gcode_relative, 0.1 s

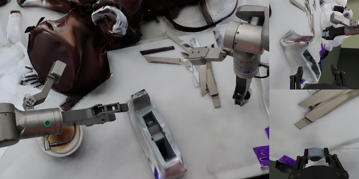R 388 -261 49, -16 -23 -96, 82 -57 0, 38. L 365 78 131, 11 -90 -43, -4 -43 90, 68. Camera 123 75 883, 36 -6 -93, -16 -99 0

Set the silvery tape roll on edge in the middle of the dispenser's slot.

T1 G91 G1 X-1.7 Y4.6 Z5.1 A1.7 B0.0 C0.4 S0.0
T2 G91 G1 X0.0 Y0.0 Z0.0 A0.0 B0.0 C0.0 S67.4
